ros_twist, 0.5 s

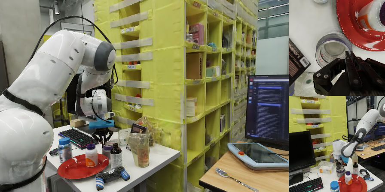R 552 262 68, 1 -1 -100, -63 78 -2, 8. Camera -182 -480 496, 85 51 -13, 51 -86 -4

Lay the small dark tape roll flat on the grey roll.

twist: {linear: {x: 0.000, y: -0.004, z: -0.010}, angular: {x: 0.00, y: 0.00, z: 0.00}}
gripper: {position: 0.000}
